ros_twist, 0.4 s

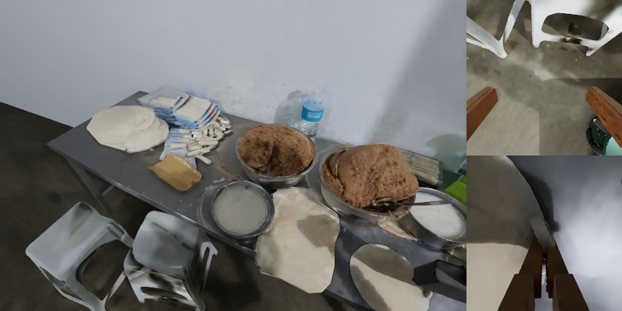R 441 -526 22, 17 -7 -98, -39 -92 0, 2. L 369 419 -216, 39 0 -92, 0 -100 0, 72. Base. Camera 269 -1 690, 72 0 -70, 0 -100 0

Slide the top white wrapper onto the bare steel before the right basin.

right_twist: {linear: {x: -0.004, y: -0.007, z: -0.005}, angular: {x: 0.00, y: 0.00, z: -0.01}}
right_gripper: {position: 0.000}
left_twist: {linear: {x: 0.000, y: 0.000, z: 0.000}, angular: {x: 0.00, y: 0.00, z: 0.00}}
left_gripper: {position: 0.072}
cmd_vel: {linear: {x: 0.000, y: 0.000}, angular: {z: 0.000}}
